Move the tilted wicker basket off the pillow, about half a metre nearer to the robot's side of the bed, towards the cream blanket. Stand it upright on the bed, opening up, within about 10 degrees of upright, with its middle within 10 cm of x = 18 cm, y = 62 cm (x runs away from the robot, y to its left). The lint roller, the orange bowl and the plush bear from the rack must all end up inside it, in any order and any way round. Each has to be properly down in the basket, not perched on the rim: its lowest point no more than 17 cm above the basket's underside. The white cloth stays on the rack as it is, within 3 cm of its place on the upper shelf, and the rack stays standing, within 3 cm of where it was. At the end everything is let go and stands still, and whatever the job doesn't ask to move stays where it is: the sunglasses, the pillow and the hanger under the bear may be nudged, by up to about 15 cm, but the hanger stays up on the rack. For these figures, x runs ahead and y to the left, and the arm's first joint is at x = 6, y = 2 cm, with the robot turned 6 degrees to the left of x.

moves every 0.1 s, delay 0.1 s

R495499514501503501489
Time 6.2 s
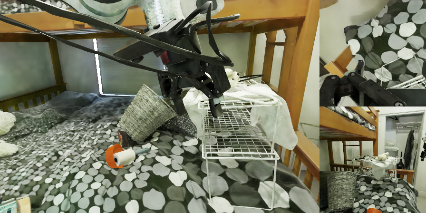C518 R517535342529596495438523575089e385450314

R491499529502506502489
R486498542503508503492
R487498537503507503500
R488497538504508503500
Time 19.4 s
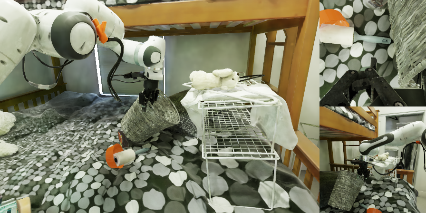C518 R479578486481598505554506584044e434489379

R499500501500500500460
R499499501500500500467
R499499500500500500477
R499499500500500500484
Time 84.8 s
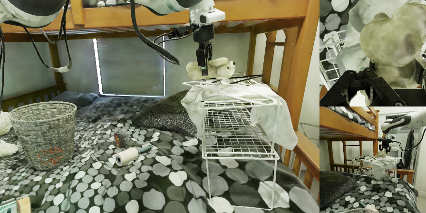C518 R541524439515598512542483589057e434471359

R448486503497489501490
R459498501497491501490
R458503499497490502490
R457505497497490502490
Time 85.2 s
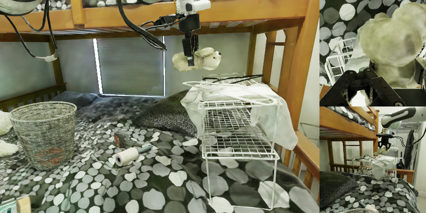C518 R527518441512599510535486592057e427465356

R451505497497488502490
R459502497498490501490
R456501497499489501490
R455501498499489501490
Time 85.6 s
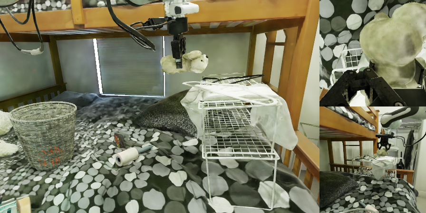C518 R516520442509599508529490595057e423462354

R451502498498488501490
R460502498499490500490
R459502499499489500490
R458503499499489500490
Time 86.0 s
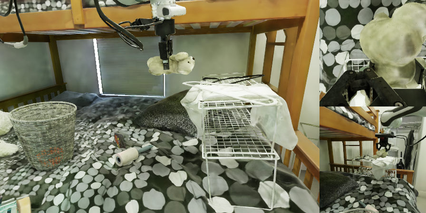C518 R502521443505600506520493598057e417458351

R454503499499488500490
R462502499499490500490
R461501499499489500490
R459502499499489500490
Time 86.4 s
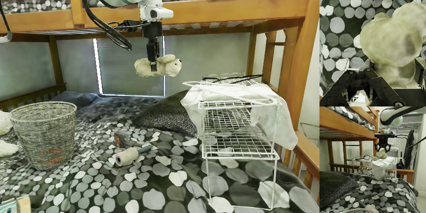C518 R490523445503600504512496599057e413456348

R455503499499488500490
R463502498499490500490
R462501498499489500490
R460501498499489501490
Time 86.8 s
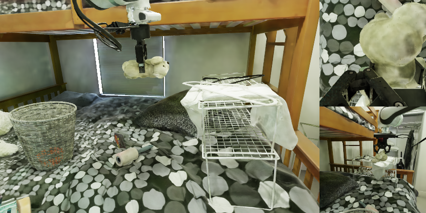C518 R478524446501600502503498600057e409454346

R455502499499488501490
R463501498499490501490
R461501498499490501490
R460501498499489501490
